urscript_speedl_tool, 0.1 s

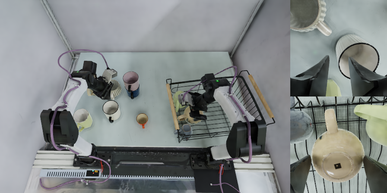R 227 846 404, -49 87 -2, -6 -2 100, 85. L -234 830 498, 40 87 29, 73 -12 -67, 31. Camera 966, -3 86 51, 100 3 0

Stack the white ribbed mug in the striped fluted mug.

speedl(in_tool([0.000, 0.000, 0.000, 0.00, 0.00, 0.00]), a=5) # right
rq_move(0) # right
speedl(in_tool([-0.027, 0.013, -0.002, 0.08, 0.02, 0.11]), a=5) # left
rq_move(158) # left
